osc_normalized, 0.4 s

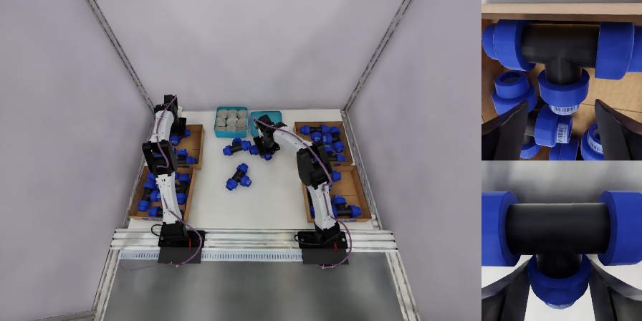R 421 -85 26, 27 12 -95, 37 -93 -1, 55. L 514 405 69, 28 24 -93, 0 -97 -25, 64. Camera -159 -4 981, 49 5 -87, 1 -100 -5

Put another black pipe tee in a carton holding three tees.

[-0.014, -0.142, 0.257, -0.041, 0.049, 0.061, 0.68, 0.058, -0.185, 0.219, -0.045, -0.119, -0.022, -0.64]
